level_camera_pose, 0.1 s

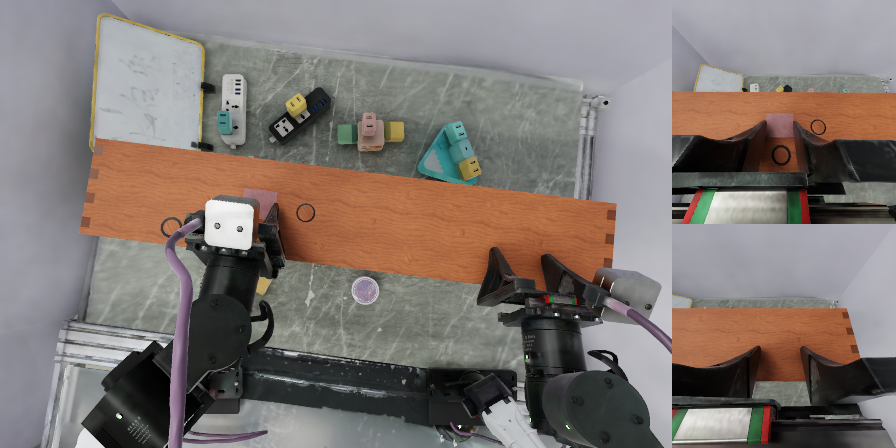R 244 466 -10, 10 34 93, 99 0 -11, 66. L -100 465 54, 11 35 93, 99 0 -12, 44. Camera 853, 1 100 7, 100 -1 0
R561616248510534593599500489066 L475616263511535593599500488044

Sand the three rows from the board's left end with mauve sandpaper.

R562623245511543590599494490066 L484627260514546587599503483029
